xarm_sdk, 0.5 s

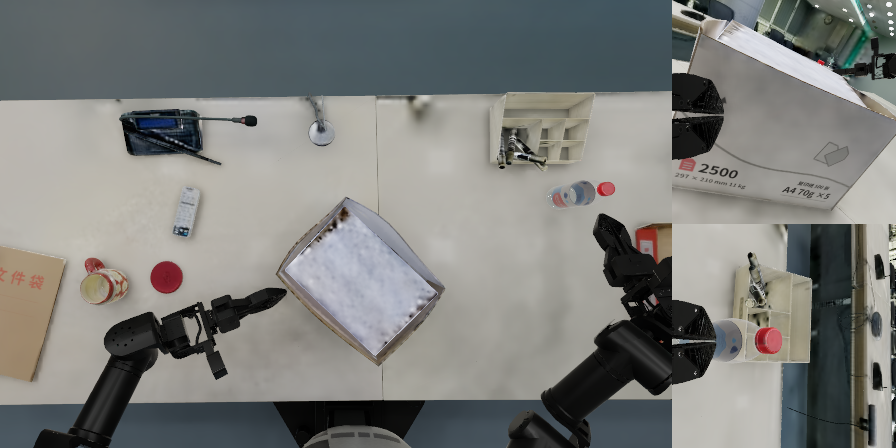R 515 -571 194, 82 7 -56, 8 -100 -1, 0. L 335 173 149, 31 -90 -30, -55 8 -83, 0. Camera 474 30 1172, 3 1 -100, 0 -100 -1
right.set_servo_cartesian([515.1, -570.9, 193.7, -179.3, -55.7, 4.0])
right.set_gripper_position(0)
left.set_servo_cartesian([334.9, 172.7, 149.4, -109.8, -28.1, -151.1])
left.set_gripper_position(0)

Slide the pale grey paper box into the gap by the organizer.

right.set_servo_cartesian([515.1, -570.8, 193.6, -179.4, -55.6, 4.1])
left.set_servo_cartesian([313.3, 131.1, 152.2, -101.9, -26.1, -169.9])
